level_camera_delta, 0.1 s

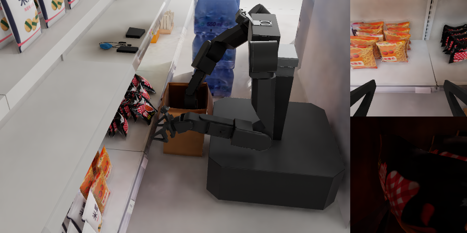R 106 1276 1750, 12 99 -2, -98 12 15, 46. L -90 1008 1358, -91 41 12, 14 1 99, 100. Camera 1371, 0 56 83, 100 0 0

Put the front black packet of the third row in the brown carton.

R500506502500500500498 L500498499500500500499
